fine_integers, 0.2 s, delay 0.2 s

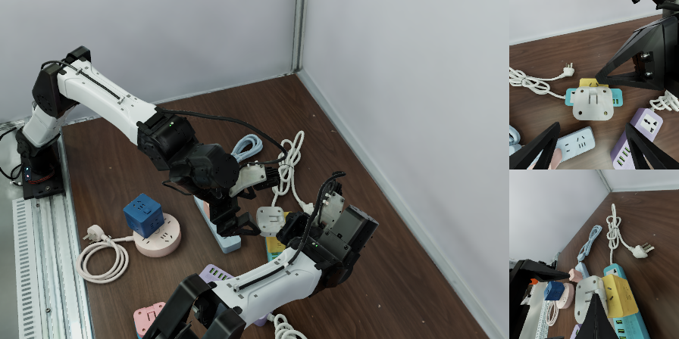R 463 -47 132, 0 92 -39, 69 -29 -67, 0. L 395 -12 137, 64 -16 -76, -26 -97 -2, 87. Camera 185 -572 896, 24 64 -73, 94 -35 0
46295,-4748,13174,-18664,-7418,-4877,0,39485,-1237,13743,28503,-3816,10679,8747

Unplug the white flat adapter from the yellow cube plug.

47104,-4514,11643,-18384,-7879,-5586,0,41534,-1773,12544,28100,-3459,10969,8874
